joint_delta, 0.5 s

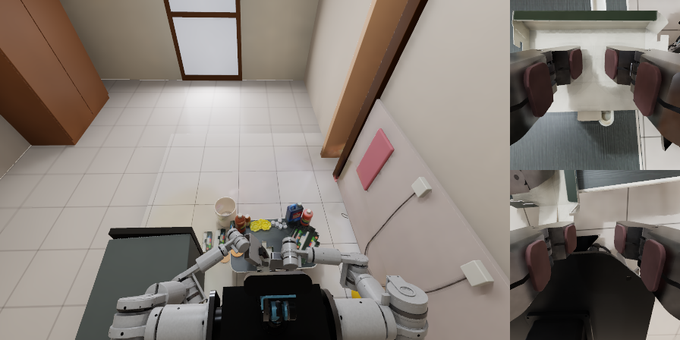R joints 139 -85 6 93 53 -92 -91, 317 -126 70, -6 1 -100, -11 -99 0, 60. L joints -107 -99 146 -72 -27 68 39, 426 -57 18, -2 -46 -89, -100 5 0, 40. Camera -86 66 1549, 65 -3 -76, -3 -100 2

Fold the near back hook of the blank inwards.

R500497494502500500490499 L500500500500500500500501
